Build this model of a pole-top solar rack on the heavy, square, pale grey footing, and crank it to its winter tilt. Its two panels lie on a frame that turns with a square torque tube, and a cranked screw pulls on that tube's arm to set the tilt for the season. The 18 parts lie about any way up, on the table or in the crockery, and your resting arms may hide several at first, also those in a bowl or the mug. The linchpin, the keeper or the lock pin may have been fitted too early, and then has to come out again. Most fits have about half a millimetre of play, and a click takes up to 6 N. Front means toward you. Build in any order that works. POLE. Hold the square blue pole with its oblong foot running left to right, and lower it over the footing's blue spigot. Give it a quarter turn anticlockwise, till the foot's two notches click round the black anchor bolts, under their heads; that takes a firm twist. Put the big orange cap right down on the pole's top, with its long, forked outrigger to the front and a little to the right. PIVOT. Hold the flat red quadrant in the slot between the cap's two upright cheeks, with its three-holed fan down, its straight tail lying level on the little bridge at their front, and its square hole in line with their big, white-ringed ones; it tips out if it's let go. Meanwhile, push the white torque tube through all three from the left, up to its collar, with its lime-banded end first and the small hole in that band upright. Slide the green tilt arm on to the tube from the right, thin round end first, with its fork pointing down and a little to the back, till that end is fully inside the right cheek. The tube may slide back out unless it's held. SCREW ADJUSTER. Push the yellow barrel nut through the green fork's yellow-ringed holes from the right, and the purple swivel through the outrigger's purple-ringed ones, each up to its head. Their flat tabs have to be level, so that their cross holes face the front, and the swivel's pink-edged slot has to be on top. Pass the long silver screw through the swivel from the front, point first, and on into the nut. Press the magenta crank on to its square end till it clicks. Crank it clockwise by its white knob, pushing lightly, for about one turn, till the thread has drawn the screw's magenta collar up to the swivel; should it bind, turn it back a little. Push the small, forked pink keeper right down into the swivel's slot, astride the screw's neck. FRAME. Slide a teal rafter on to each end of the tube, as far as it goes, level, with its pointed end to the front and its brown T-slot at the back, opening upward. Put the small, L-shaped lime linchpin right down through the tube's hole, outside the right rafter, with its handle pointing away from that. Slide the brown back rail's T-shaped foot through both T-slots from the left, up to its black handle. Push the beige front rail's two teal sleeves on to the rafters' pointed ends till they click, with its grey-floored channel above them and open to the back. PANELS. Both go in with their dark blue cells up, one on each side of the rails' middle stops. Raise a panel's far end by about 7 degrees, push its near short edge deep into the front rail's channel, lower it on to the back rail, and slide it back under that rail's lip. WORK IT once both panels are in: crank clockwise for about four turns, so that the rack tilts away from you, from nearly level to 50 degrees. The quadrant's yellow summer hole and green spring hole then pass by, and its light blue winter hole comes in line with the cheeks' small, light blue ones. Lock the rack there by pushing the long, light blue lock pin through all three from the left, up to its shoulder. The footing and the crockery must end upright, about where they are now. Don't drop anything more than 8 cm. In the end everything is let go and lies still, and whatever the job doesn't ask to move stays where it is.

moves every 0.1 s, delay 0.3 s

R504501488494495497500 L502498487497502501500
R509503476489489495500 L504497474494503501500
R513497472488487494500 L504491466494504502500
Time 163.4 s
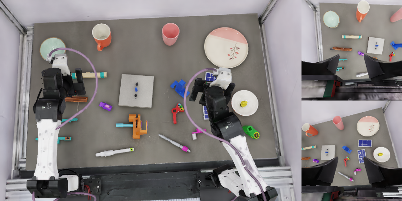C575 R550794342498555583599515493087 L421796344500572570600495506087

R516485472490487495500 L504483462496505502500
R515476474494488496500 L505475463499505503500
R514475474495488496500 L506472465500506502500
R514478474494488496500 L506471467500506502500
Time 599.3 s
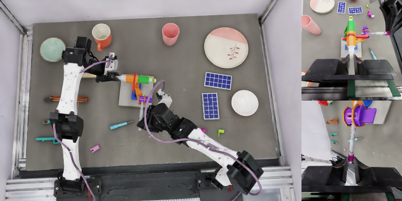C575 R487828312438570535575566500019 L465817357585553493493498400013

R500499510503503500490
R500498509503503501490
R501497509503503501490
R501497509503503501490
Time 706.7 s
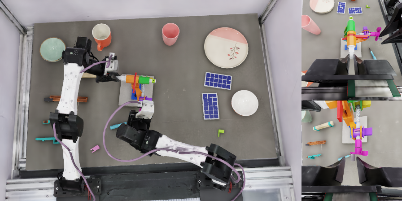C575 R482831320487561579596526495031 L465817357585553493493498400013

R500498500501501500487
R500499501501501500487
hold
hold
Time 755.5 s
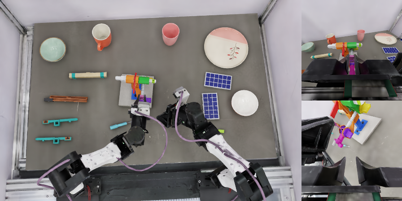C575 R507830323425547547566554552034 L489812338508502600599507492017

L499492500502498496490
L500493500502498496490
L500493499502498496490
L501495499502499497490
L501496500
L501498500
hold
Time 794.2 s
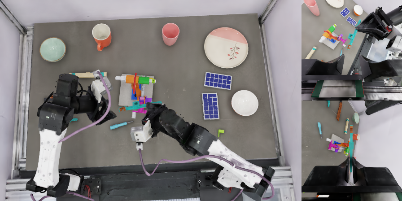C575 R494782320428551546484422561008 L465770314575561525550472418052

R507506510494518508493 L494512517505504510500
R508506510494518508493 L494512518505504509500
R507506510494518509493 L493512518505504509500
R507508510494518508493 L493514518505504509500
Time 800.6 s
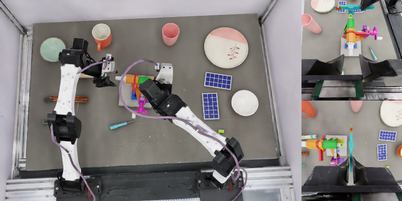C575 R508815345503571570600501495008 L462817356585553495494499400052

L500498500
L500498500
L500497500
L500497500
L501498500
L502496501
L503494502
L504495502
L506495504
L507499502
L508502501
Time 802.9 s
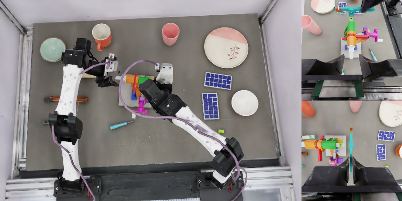C575 R508815345504571570600500495008 L465816356585553495495499400052

hold
L500502500500500501460
L500502500500500500460
L500502501500500500460
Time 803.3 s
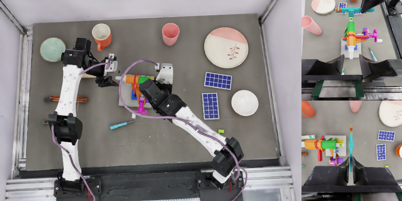C575 R508815345504571570600500495008 L465816356585553495495499400052

L499501501500500501486
L499500500500500501488
L499500500500500501488
L499500501500500500488
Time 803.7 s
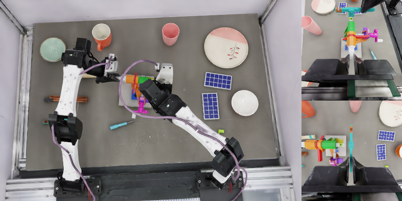C575 R508815345503571570600500495008 L465816356585553495494500400013

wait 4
R497500501
R494500502
R491500502
R489500502
R489502501
R493503500
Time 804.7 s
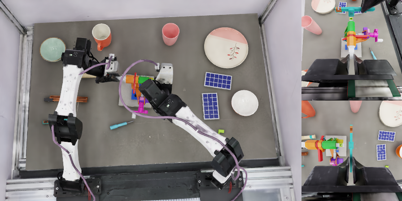C575 R508814345503571570600501495008 L465816356585553495495500400013

R497503500
R499503499
R500502499
R500503499
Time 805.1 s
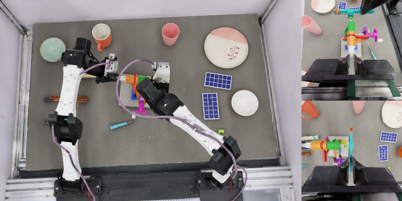C575 R505814346502571571600502496008 L465816356584553495494500400013

R501503498
R502502499
R502500499
R502499500
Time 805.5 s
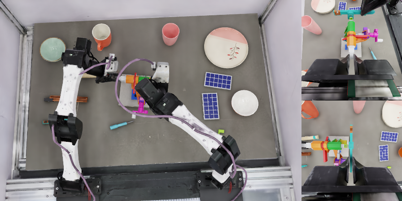C575 R504815346502571570600501496008 L465816356584553495494500400013

hold
hold
hold
hold
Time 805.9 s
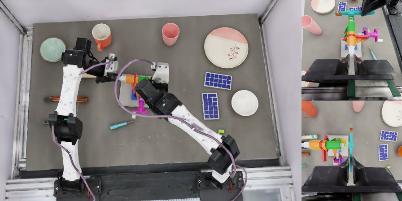C575 R505815346503572570600500495008 L465816356584553495494500400013

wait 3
R498499501
R496500501
R495500501
R494501501
R493502501
R492503501
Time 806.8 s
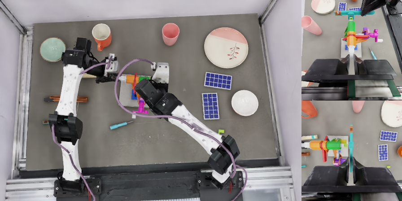C575 R504814346503571570600501495008 L465816356585553495494499400013

R490502501
R489502501
R489502500
R490501500
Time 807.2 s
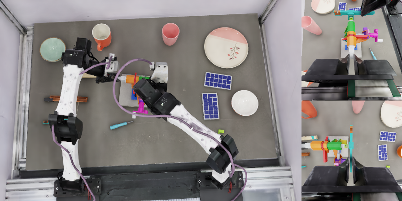C575 R504814346505571570600499494008 L465816356585553495494499400013

R492500500
R494500501
R494500501
R494500501
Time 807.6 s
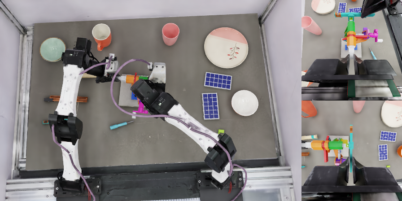C575 R503815346505571570600498495008 L465816356585553495494500400013

R495500501
R495500501
R497499501
R498499501
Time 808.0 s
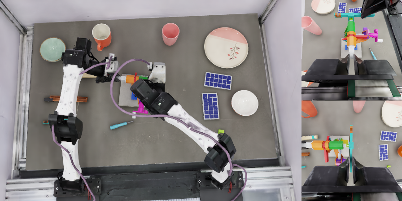C575 R502815346505571570600499495008 L465816357585553495494500400013

hold
hold
hold
hold
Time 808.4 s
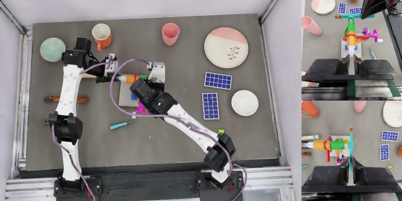C575 R501815346504571570600500495008 L465816356585553495494500400013

hold
R496499500500499501493 L502500499
R492498499500499502493 L504500499
R492498499 L503500499
R490498498 L504500499500501499490
R490498498 L505499498
R490498498 L505499498
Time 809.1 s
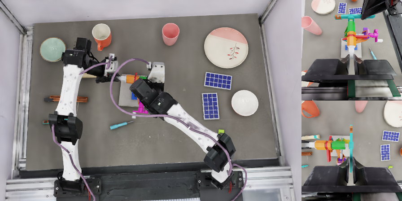C575 R500815346502572570600501496008 L465816356585553495494500400013

R490498498500499501493 L506499498
R492498498 L507499497
R491497499 L508499497
R491497498 L508499496
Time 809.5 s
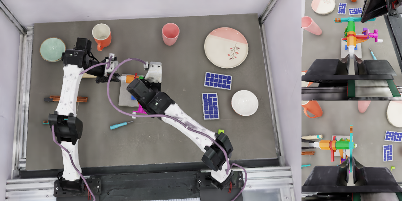C575 R497815346501572570600502496008 L465816356585552495494500400013

R491497498 L507499496
R491498498 L507499496
R492498498 L507498496
R492498498 L507498496
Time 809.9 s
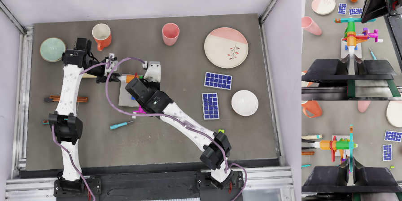C575 R497815346502572569600501496008 L466816357585552495494499400013

R492498498 L507498497
R492498498 L507498497
R492498498 L506498497
R492498498 L506499497
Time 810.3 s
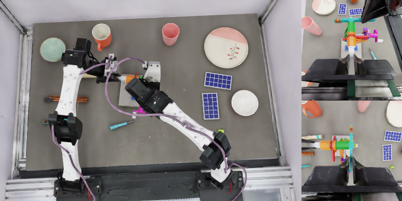C575 R497815346503572570600501495008 L466816356586552495495500400013

R493498498 L506499497
R493498499500498503493 L506498497
R493498499501499503493 L506499497
R494498499 L506498497
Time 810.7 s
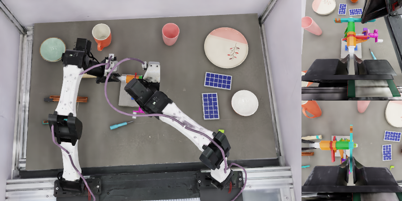C575 R497815346503571570600500495008 L466816356586552495495500400013

R494498499 L506498497
R494498499 L506499497
R494498499 L506499497
R494498499 L506499497
R495498500 L506499497
R495498500 L506498497
R495498500 L506499497
R495498500 L506499497
R495498500 L506498497
R495498500 L506499497
R495498500 L506498497
R497499500500499501493 L504499499
R499499500500500500493 L501500500500500500490
R500499500
R500499500500500500514
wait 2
R506501501499501499489
R507501501499501498488
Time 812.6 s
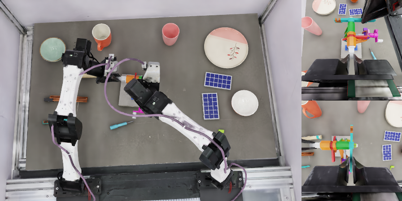C575 R495814346502571571600502496020 L466816356586552495495500400013

R506501501499501499491
R502501501
R502501501
R502501501
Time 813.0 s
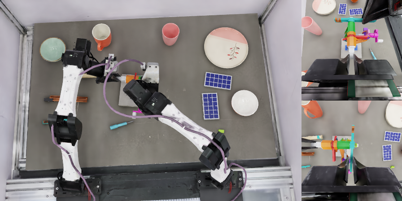C575 R496814346503570571600500495011 L465817356586552496495500400013

R502501501499500500517
R502501501499500500517
R503501501499500500513
R509501500499502497500
R509501500500502496500
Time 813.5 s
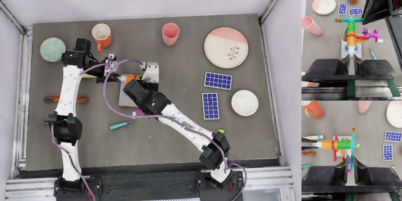C575 R494814346500571571600503497027 L465817357586552496495500400013

R509501500500502496500
R509501500500502496500
R509501500499501497500
R508502500499501497500
R508502500499501497500
R507502499499501497500
R507501499
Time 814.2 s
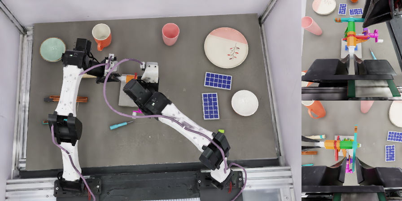C575 R494814346500571570600503497028 L466816357586552496495500400013

R507502500
R506502500
R505502500
R503502499
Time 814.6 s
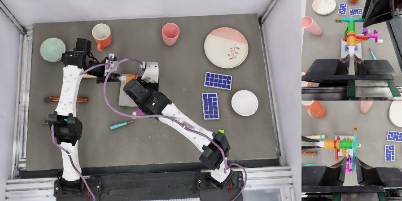C575 R494814346500571570600503497028 L466816356586552496495500400013

R503501500
R502501501
R502500501
hold
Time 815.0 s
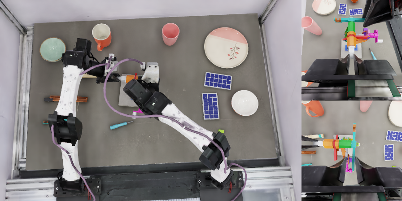C575 R495814345501572569600502497028 L466816356586552496495500400013

R507489484497502498500
R513478468494504498500
R526477476492509501500
R536482489491513505500
R541490500492514506500
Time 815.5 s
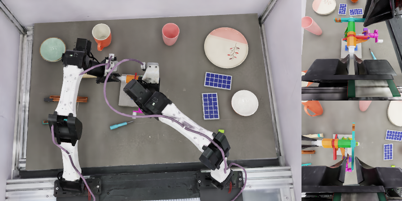C575 R497813343503573568600501495028 L466816356586552496495500400013

R544498506492516508500
R543503506492516508500
R538508502492514508500
R540515498490514507500
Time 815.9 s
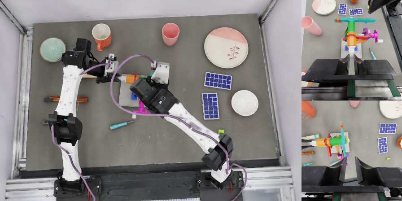C575 R507808343509577563598503482028 L466816356586552496495500400013

R540519495489514507500
R538519493489513507500
R539518491490514508505
R539517489490515508505
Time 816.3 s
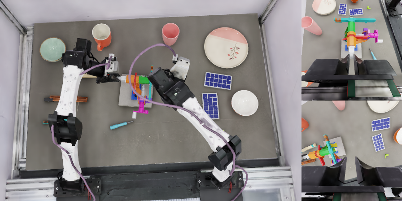C575 R519809346514581558594508467028 L466816356586552496495500400013

R534516488491514508500
R534517487491515508500
R535519484490516509500
R531519483491514508500
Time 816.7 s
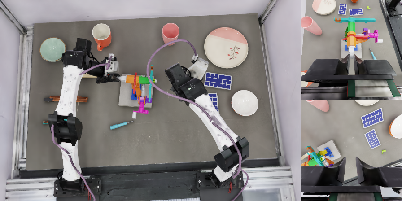C575 R534813346519586547586509449032 L466816356586552496495500400013

R532519481491515509505
R531519479491516509505
R526517481492514509500
R527518480492516509500
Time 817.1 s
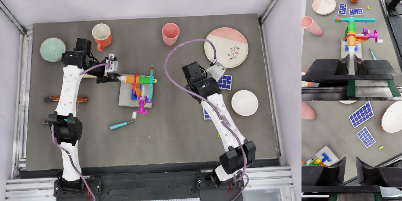C575 R545817344521590539577510437033 L466816356586552496495500400013

R527520476492517510500
R521519478493514509500
R523519476493516510500
R522518476494517511500
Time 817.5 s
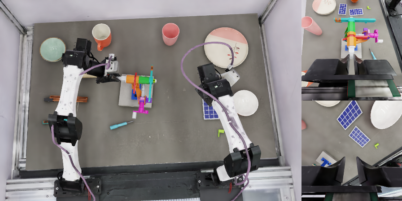C575 R557821340521593529563510423037 L466816356586552496495500400013

R516517479494514510500
R517518477494516511500
R516520475495518511500
R518525468493521513500
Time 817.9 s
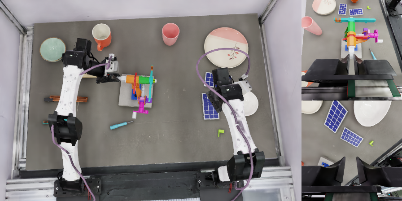C575 R565825334520596521549509413037 L466816356586552496495500400013

R521525466494524514500
R517523469495524514500
R512524469496523514500
R510527473498522514500
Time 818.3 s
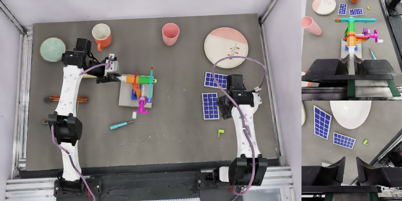C575 R574829327516598513530507405037 L466816356586552496495500400013

R509530475499522513500
R506532483500517510500
R501531490501512508500
R497529496502507506500
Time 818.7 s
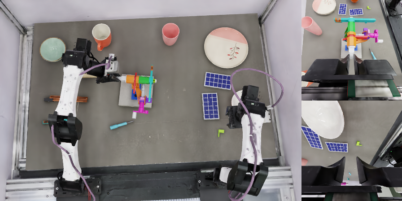C575 R581836318509599506505505400037 L466816356586552496495500400013

R497524498502505505500
R496520496500503504500
R494516495499502504500
R492516492497501505500
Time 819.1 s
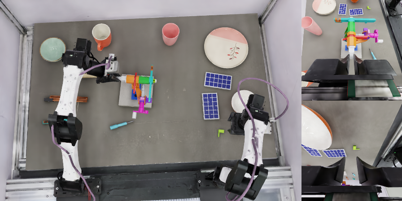C575 R584844314505600504492505400037 L466816356586552496495500400013

R492516490496501505500
R491516489496501505500
R491517488495500505500
R491517488495500505500
